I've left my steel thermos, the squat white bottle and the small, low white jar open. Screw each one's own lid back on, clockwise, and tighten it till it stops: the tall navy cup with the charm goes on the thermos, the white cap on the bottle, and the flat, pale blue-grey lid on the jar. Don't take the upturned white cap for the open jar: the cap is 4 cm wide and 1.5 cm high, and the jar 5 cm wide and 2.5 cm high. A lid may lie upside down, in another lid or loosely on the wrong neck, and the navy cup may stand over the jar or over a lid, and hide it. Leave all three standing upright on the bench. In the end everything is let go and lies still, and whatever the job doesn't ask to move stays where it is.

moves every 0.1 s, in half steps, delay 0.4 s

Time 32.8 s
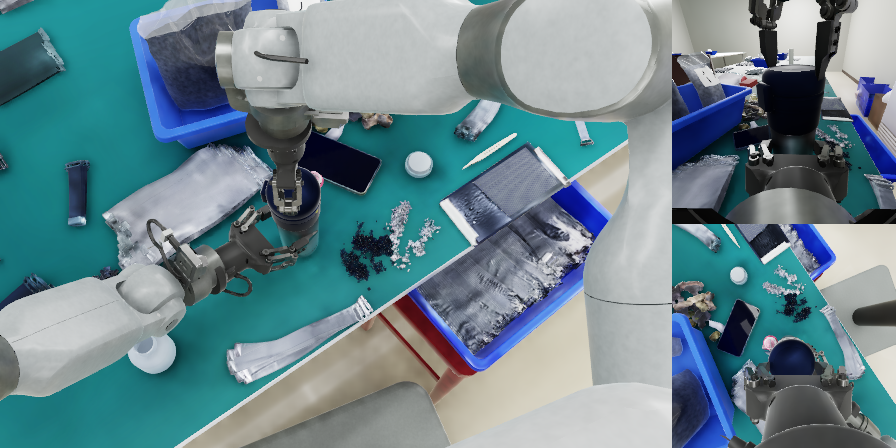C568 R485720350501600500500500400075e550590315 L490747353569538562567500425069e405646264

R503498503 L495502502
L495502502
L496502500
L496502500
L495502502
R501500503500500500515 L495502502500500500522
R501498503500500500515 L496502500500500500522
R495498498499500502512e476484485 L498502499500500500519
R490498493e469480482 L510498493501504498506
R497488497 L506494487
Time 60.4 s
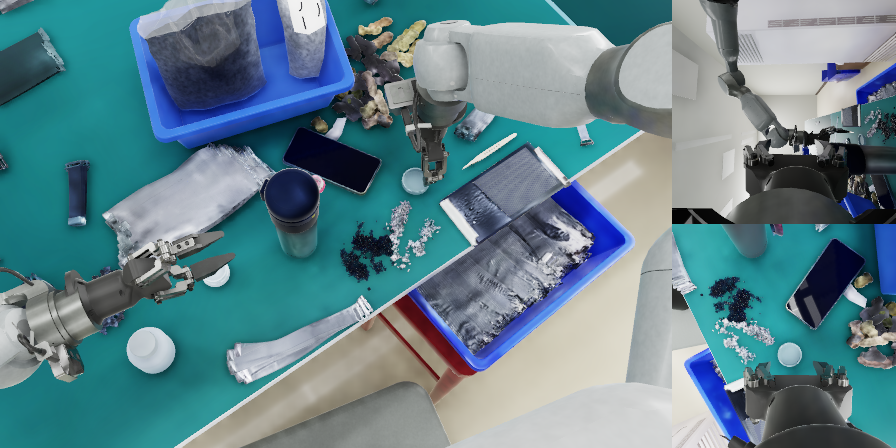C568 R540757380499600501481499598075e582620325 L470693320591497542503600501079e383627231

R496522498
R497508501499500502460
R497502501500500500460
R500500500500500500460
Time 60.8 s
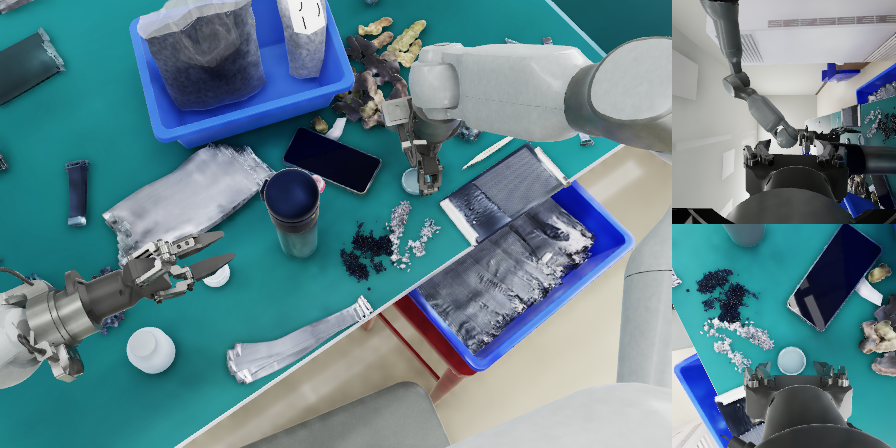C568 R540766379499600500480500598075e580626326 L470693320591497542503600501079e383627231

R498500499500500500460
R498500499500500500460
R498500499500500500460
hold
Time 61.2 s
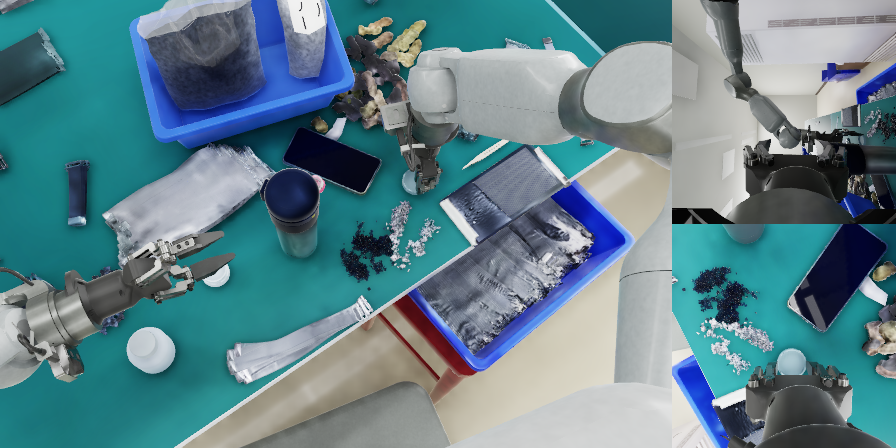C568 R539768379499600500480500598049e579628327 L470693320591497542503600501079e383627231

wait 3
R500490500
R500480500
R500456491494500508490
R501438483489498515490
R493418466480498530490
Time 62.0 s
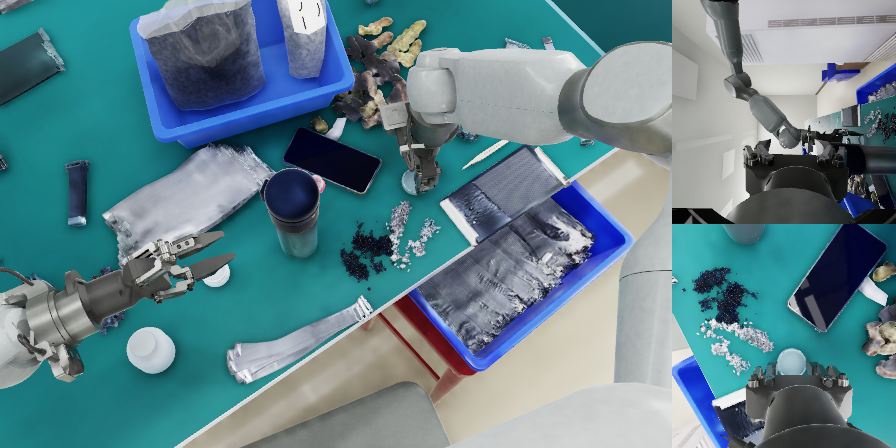C568 R539768378499600500480500598049e580626326 L470693320591497542503600501079e383627231

R481408445471498544490
R470404436467498553490
R458404428467498558490
R447404432472500557490
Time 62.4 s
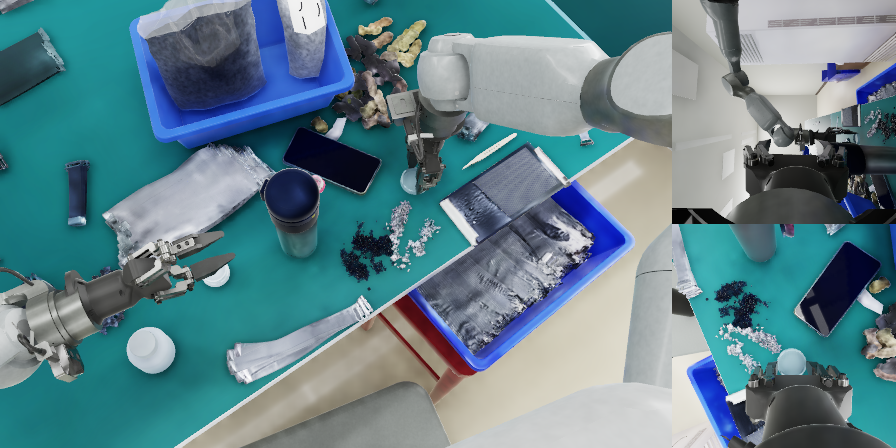C568 R536757372487599490477507597049e587623324 L470693320591497542503600501079e383627231

R443406432474500556490
R436410432477500555490e557536471
R433410435480500554490e549538474
R429410435484500554490
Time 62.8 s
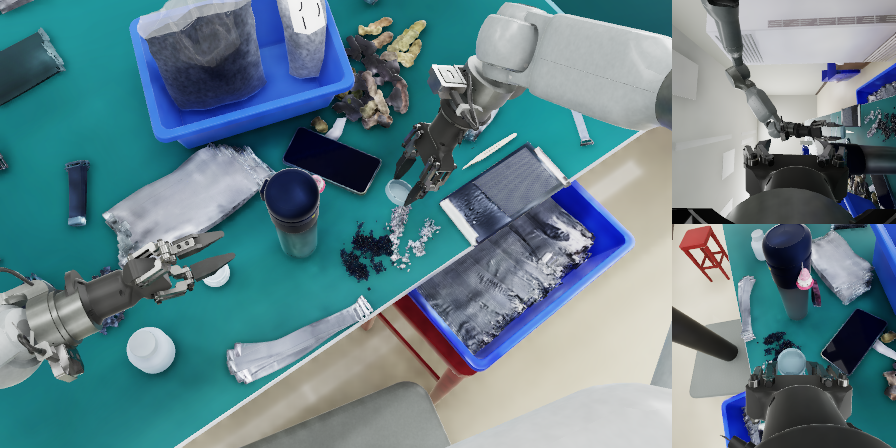C568 R525737357450580468469518593049e602623318 L470693320591497542503600501079e383627231

R428412437487502553490
R421414436488502551490
R416420438490504550490
R419432441494504543490
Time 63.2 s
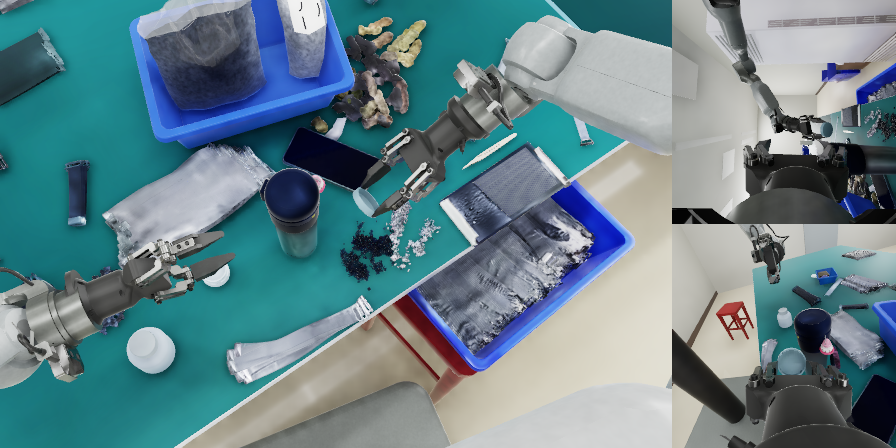C568 R509717344424549458460516590049e611629314 L470693320591497542503600501079e383627231

R426444445496502538490
R444462459498502528490
R461480469497500516490e496532500
R482492485499500508490e502524496
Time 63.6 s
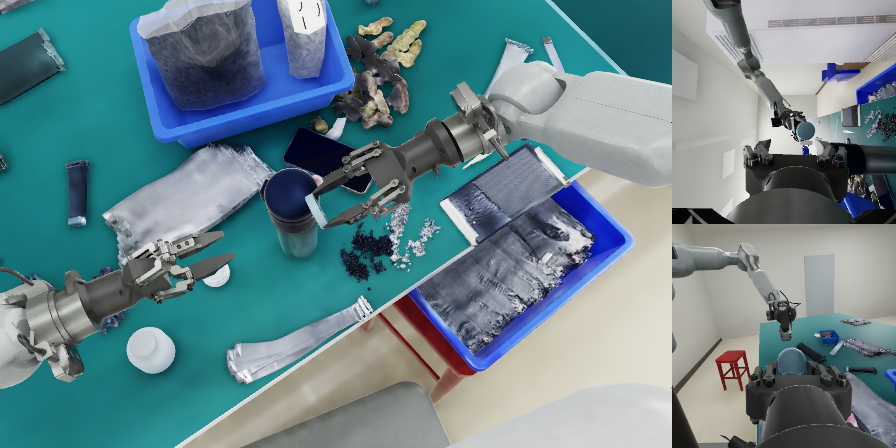C568 R492700332411516458459507591049e614635312 L470693320591497542503600501079e383627231

R497500497
R504504502
hold
hold
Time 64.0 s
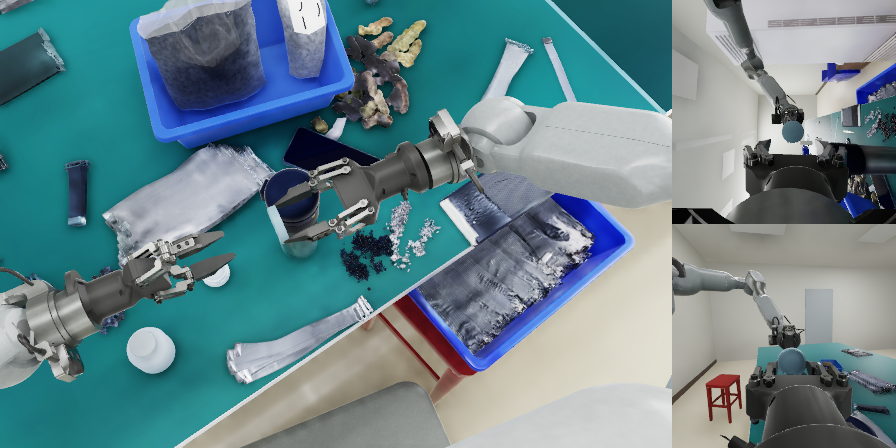C568 R483694326409503459459502591049e613639313 L470693320591497542503600501079e383627231

hold
hold
hold
hold
hold
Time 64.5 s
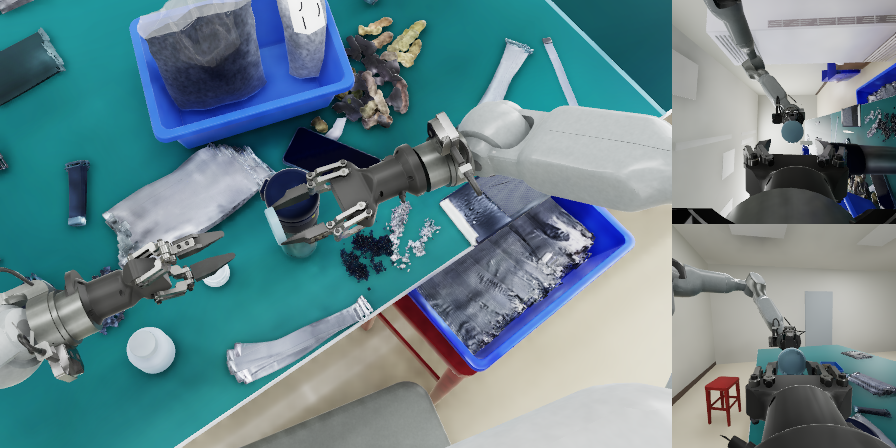C568 R483694326409502459459501591049e613640312 L470693320591497542503600501079e383627232

L511500505
L520500509
L541498516
L554498522
L557498519
L549500518
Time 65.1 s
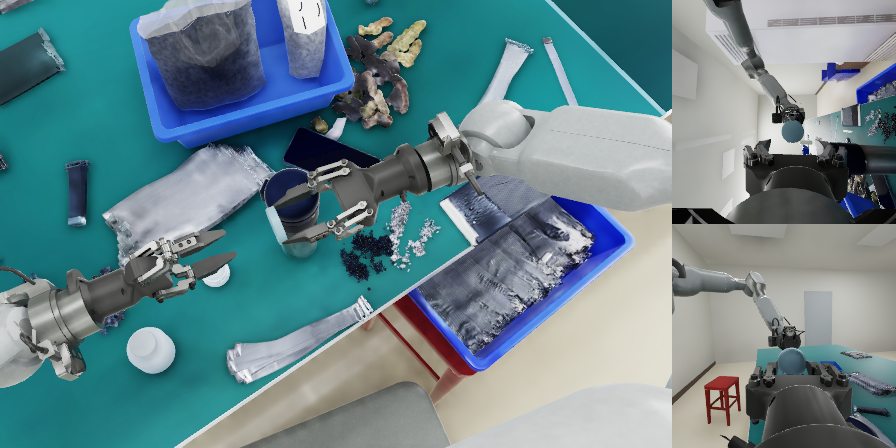C568 R483694326409502459459501591049e613640312 L472693321591497542503600501079e384627233

L532500512
L517498506
L505502502498500499460
L504502502498500499460
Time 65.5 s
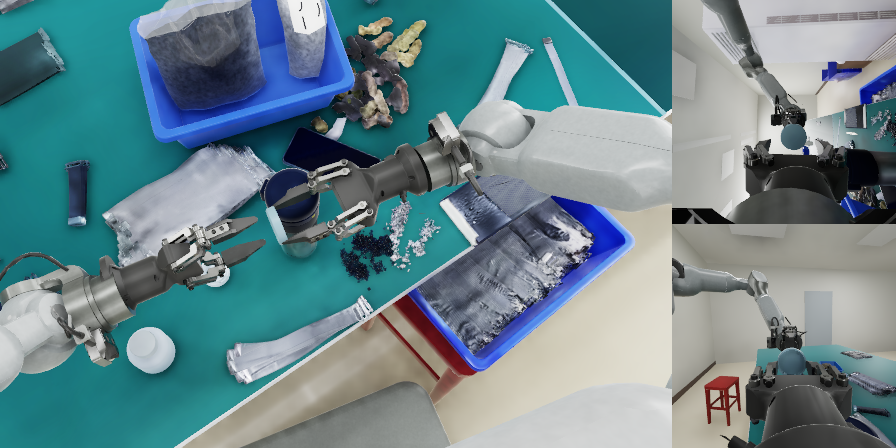C568 R483694326409502459459501591049e613640312 L482693326591497542503600501079e386628239

L500502500499500502460
L499498502500500500460
L499498502500500500460
L499498502500500500460
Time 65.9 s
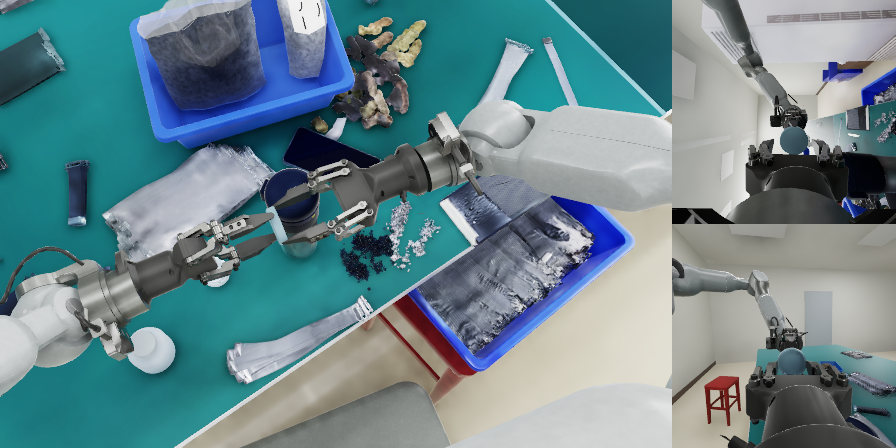C568 R483694326409502459459501591049e613640312 L485693327591497542503600501049e387628241

hold
hold
hold
hold
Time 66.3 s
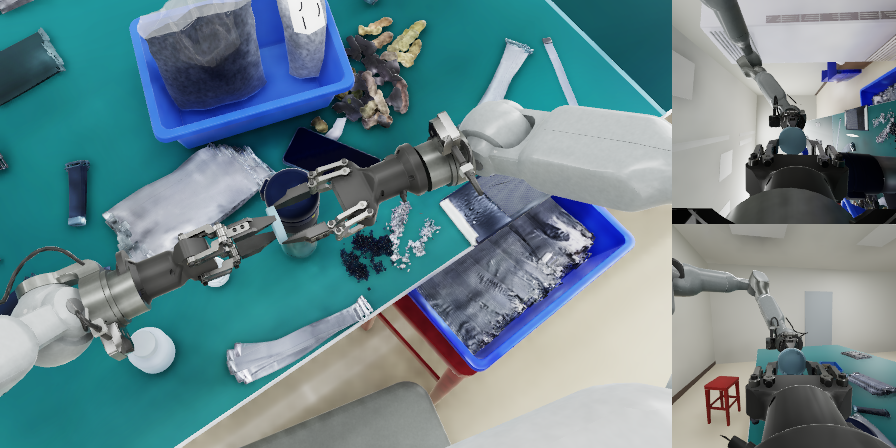C568 R483694326409502459459501591049e613640312 L485693327591497542503600501049e387628241

hold
R500500500500500500527
R500500500500500500527
R500500500500500500523
R498498499500500500508
R511498505e513514491 L501504498
R522498510e517516486 L501504498
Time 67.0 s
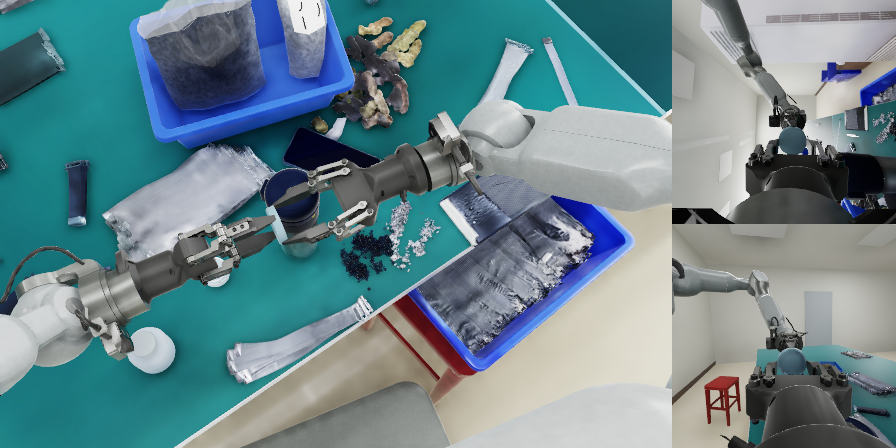C568 R483694326409502459459501591059e614640312 L485693327591497542503600501049e387628241

R535506516498506499492 L494502495
R540516514497510497492 L486502492
R518544495495520491494 L487498494493504515490
R494568480495530487500 L495496498489508528490
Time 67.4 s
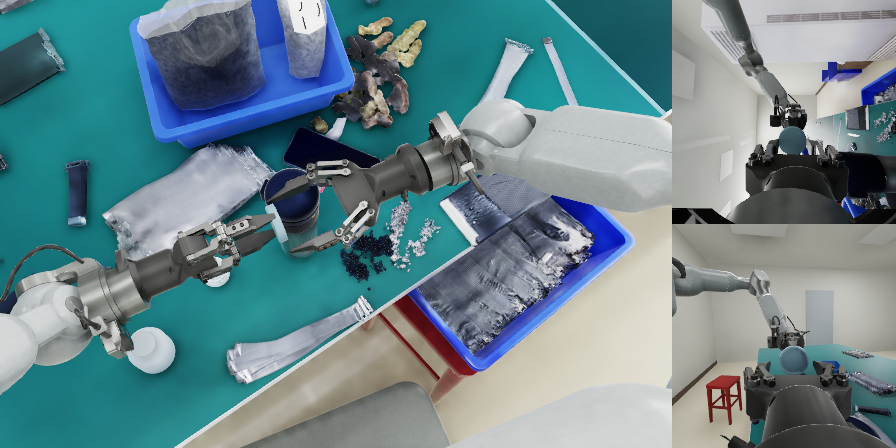C568 R485694327409502458458501591075e615641311 L485692327591497542503600501049e387627240

R468592455492538483500 L505496504486516544490
R449608453493544481500e515530482 L514516504479522561490
R443616446493542481500e491546500 L506538511481524571490
R444616453494544484500 L492566512482524573490
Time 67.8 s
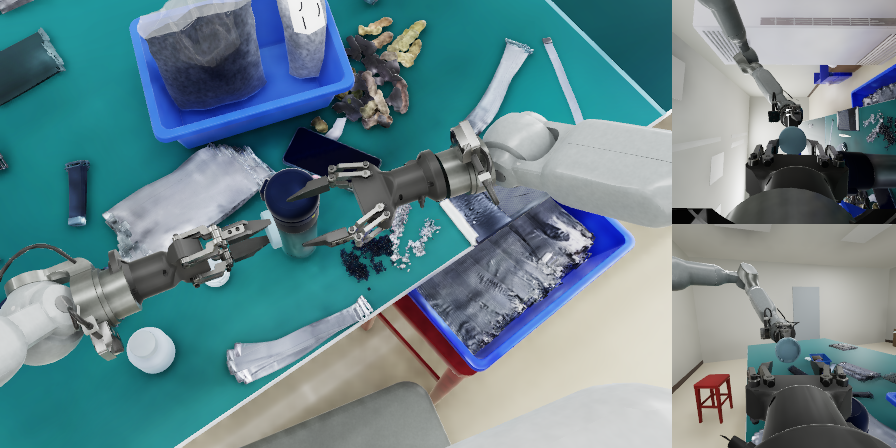C568 R488703328404507472473505596067e620643307 L482693326592509539492600496049e388620241

R446616458498542486500 L466596513484522574490
R446616460499540488500 L452604518488522576490
R446610473498540490500 L439614523489520572490
R448610479500542491500 L436614526494520567490
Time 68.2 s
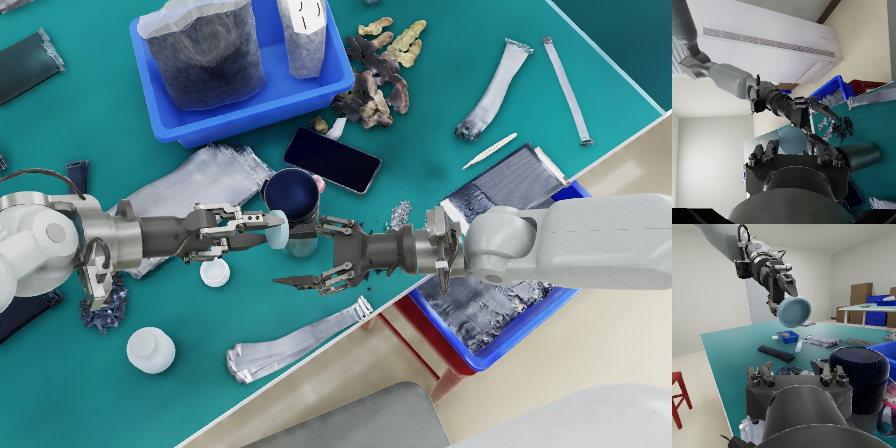C568 R479724324402519504505508600067e620648305 L484701327583551522451586487049e397604247

R451596496501540494500e406620488 L430620528497518560490
R451588497500536496500e410614475 L436620530497516556490e550572564
R464562506501528498500 L443612529498512548490e525590551
R471542500500516500500 L463600529501512536490
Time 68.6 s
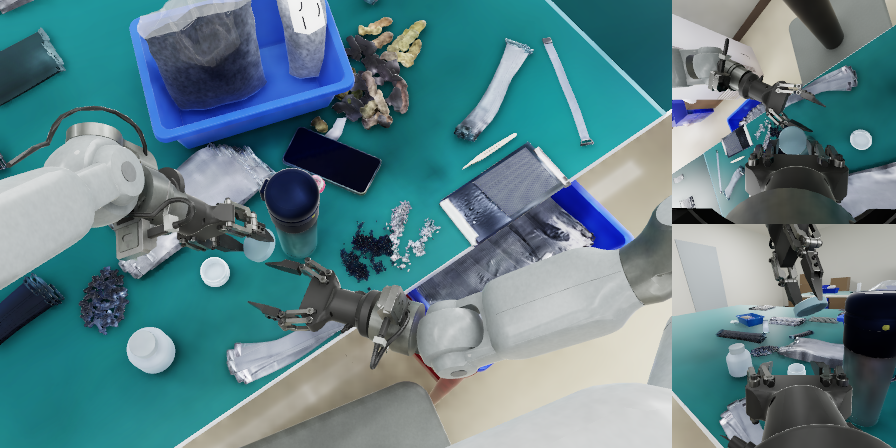C568 R470749324413528542544502590067e604668309 L471727331541591504409541494049e419597266

R485518504500508500500 L477572522502508525490
R491504500 L483548514500504515490e496558514
L487522509501502507490e478538499
L501508503
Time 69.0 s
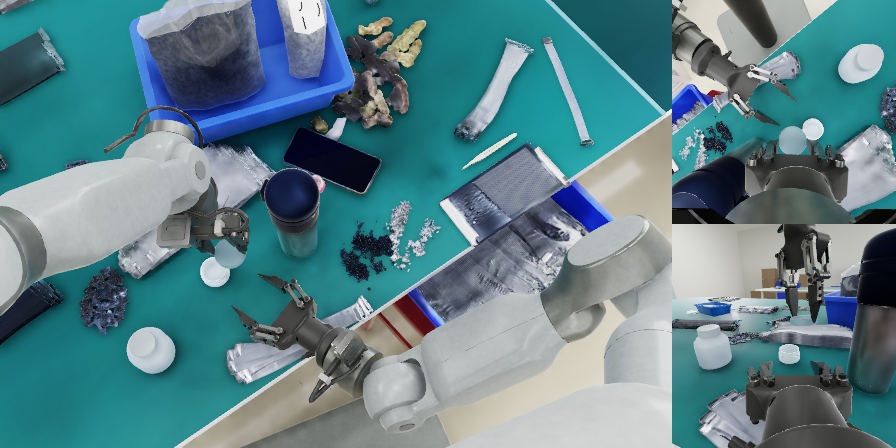C568 R464763325424530558561500579067e591684307 L459750337507600501400507504049e429609277

hold
hold
hold
hold
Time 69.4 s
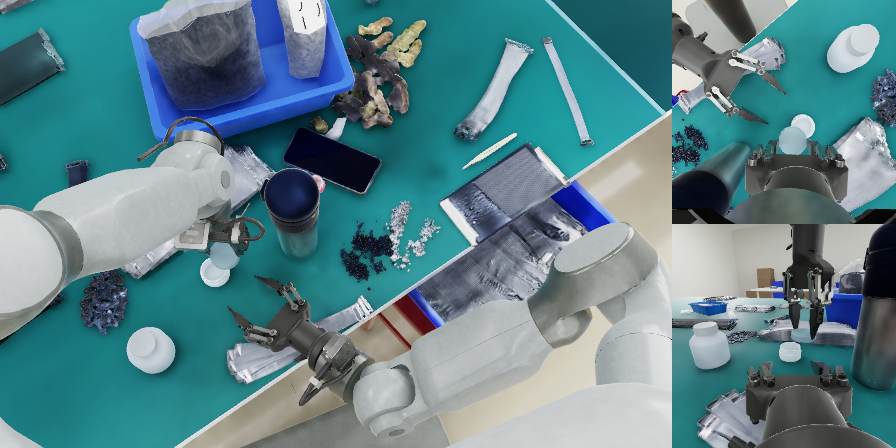C568 R463763325425530559562500579067e588686306 L457756339500600501400500506049e431617280

R495502506
R489504510
R474506519 Le476518494
R461508528 Le471522491
R455508537 L506502496
R452510538
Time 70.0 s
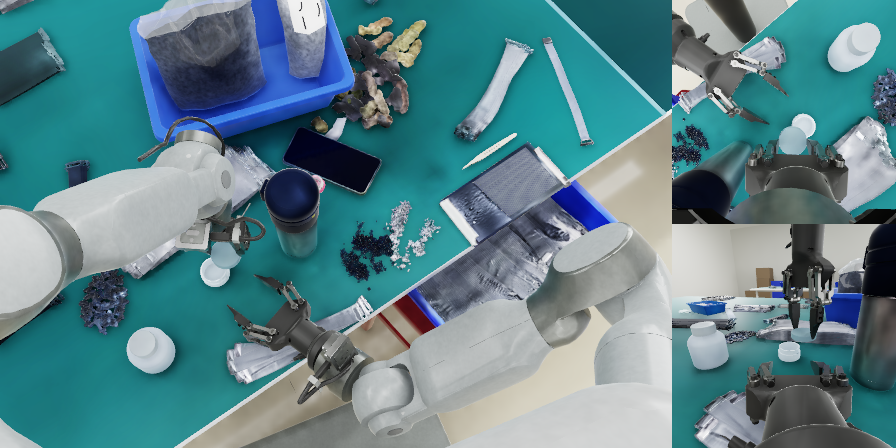C568 R462764326425530559562501578067e587687306 L457756339500600501400500506049e430617280

R460510530
R468508523 Le475522491
R482506511e491512491 Le472526489
R490504507e500510491
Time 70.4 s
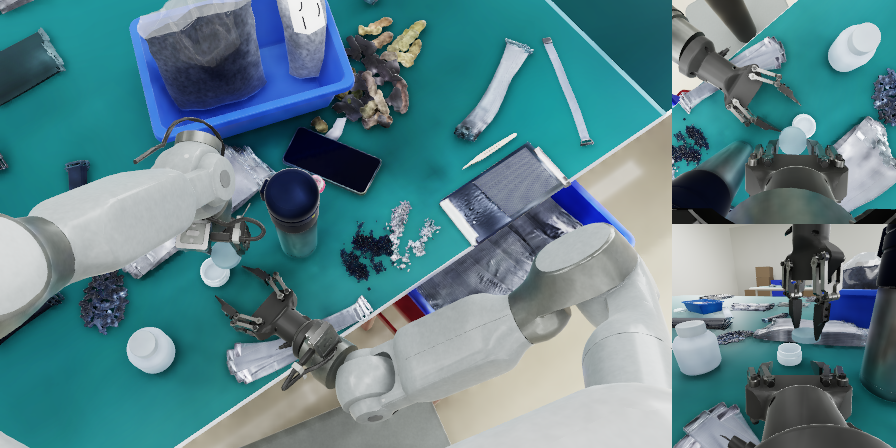C568 R456767332425531559562501578067e582688306 L457756339500600501400500506049e427619279

R498506499500500500460 L494504495
R499502497500498500460 L486506492
R499504497500498500460 L474512484
R501504498500500500460 L469518482
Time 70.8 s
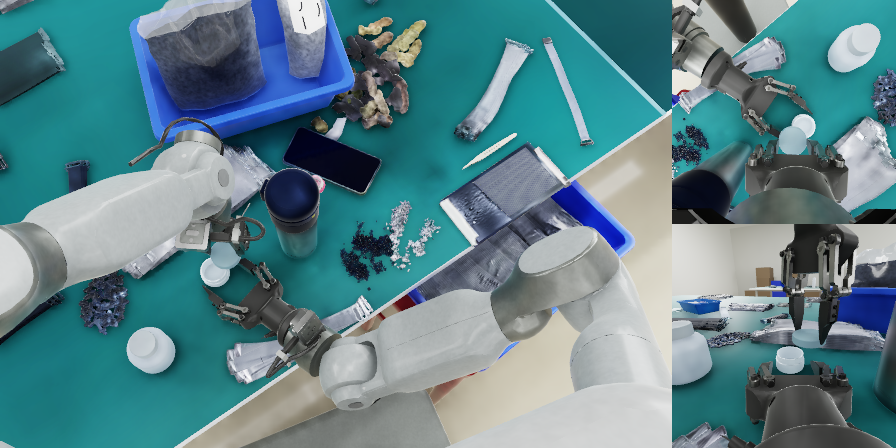C568 R451769336425530559562500578067e578690306 L457756339500600501400500506049e425621278

R501504498498500499460 L473524481e469526486
R501504498498500499460 L479526484e473530488
R501504498 L491524491
R501504498 L496520498
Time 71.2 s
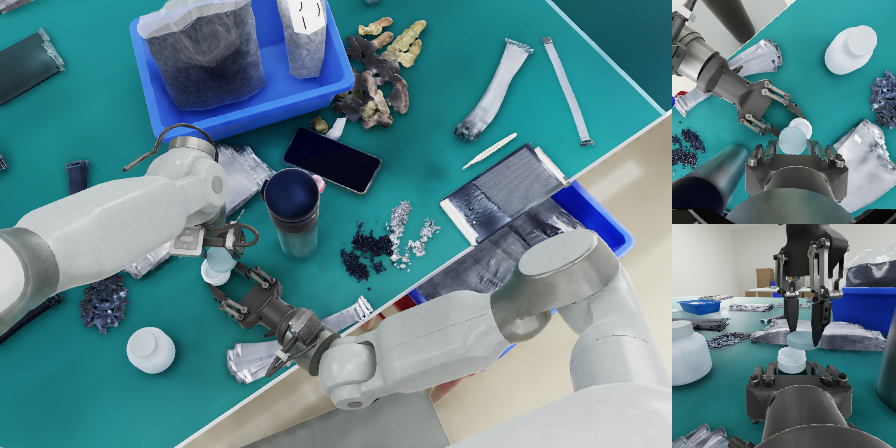C568 R450769336425529559562501578047e578690305 L453758336500600502400500506049e422622277

R501504498 L497514503
R501504498 L499512497
R503504499 L500508496
R503504499 L500508496
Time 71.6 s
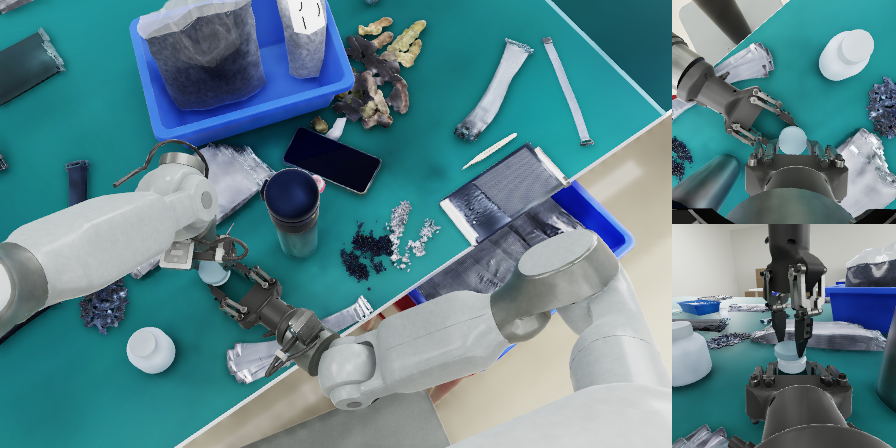C568 R450769336425529559562501578047e578690305 L451763335500600502400500506049e420625275

R503504499 L500506496
R503504499 L500506496
R503504499 L498506495
R503504499 L498506495
R503504499 L498506495
R503502499 L498506495
R503502499 L498506495
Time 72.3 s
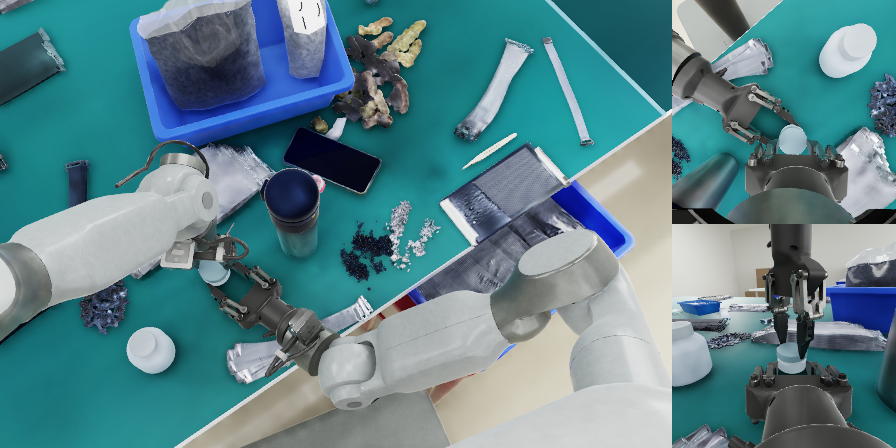C568 R450769336425529559562501578047e578690305 L451763335500600502400500506049e420626276

R503504499 L498506495
L498506495
L498506495
L498506495
L499504497497512501505
L499502497497526501500
L499504497500538500500
L499504497500546500500
L499502497500550500500
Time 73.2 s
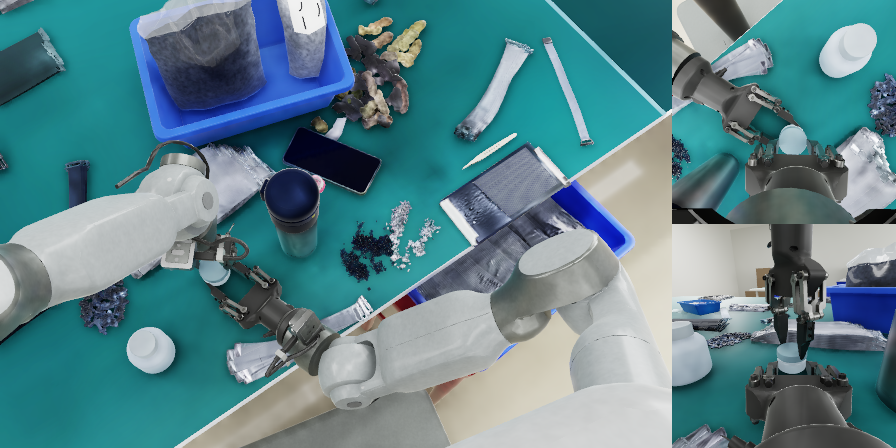C568 R450769336425529559562501578047e578690305 L451763335500600501400500510049e420626276

L499502497500550500500e522480510
L499502497500540500500e526480512
L499502497499532502500
L501502498499516502500
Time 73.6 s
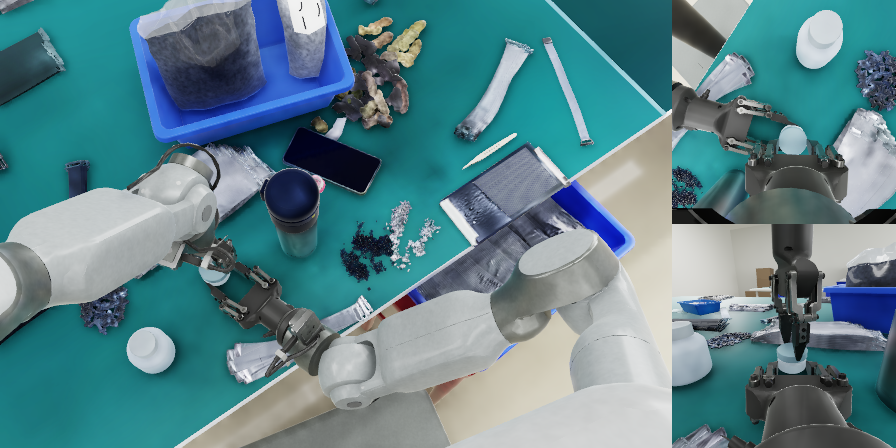C568 R450769336425529559562501578047e578690305 L451763335501600501409500542049e421625276

hold
hold
hold
hold
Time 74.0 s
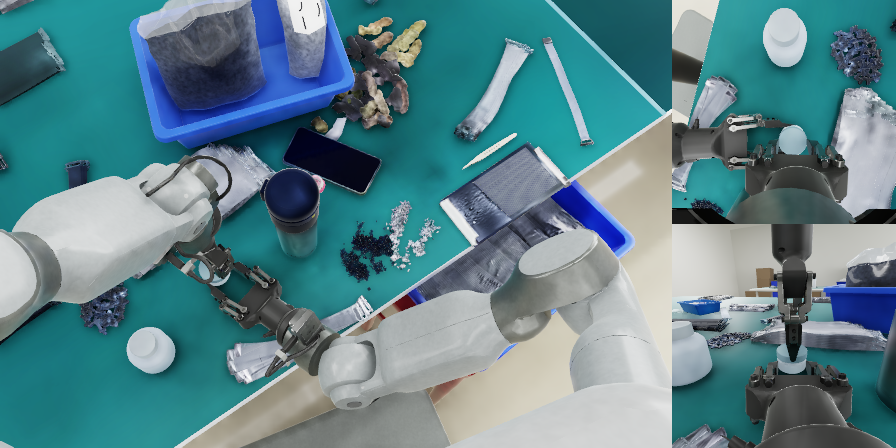C568 R450769336425529559562501578047e578690305 L451764335500600501421500562049e424622278

hold
hold
hold
hold
hold
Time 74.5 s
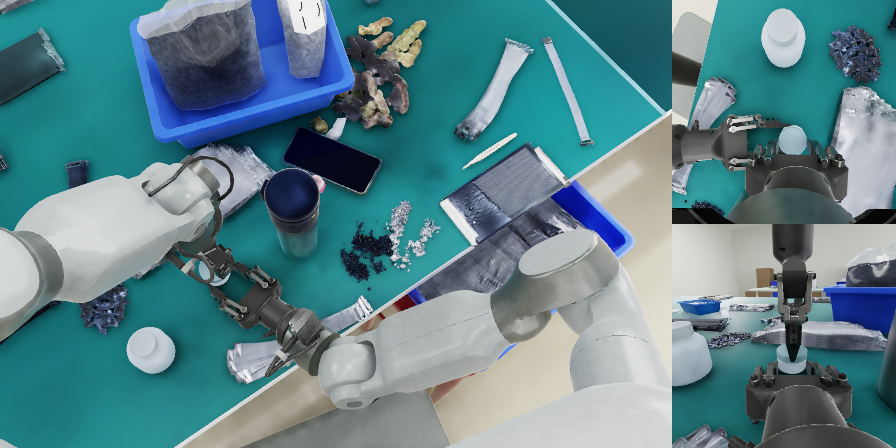C568 R450769336425529559562501578047e578690305 L451764335500600501421500562049e425622278

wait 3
L500502500500514500500
L500504500500526500500
L501504498500540500500
L501502498500548500500
L501502498500550500500
L501502498500550500500e498504499
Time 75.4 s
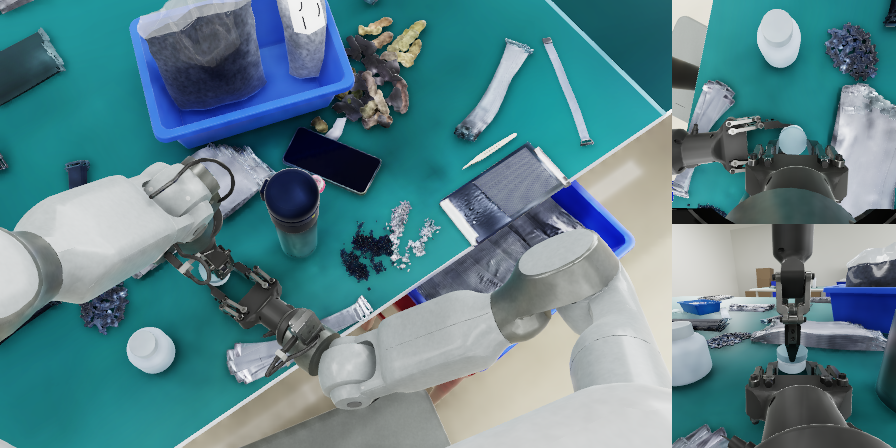C568 R450769336425529559562501578047e578690305 L451764335500600501427500569049e426621278

L501502498498542499500e485512495
L501502498499532497500
L501502498500516500500
hold
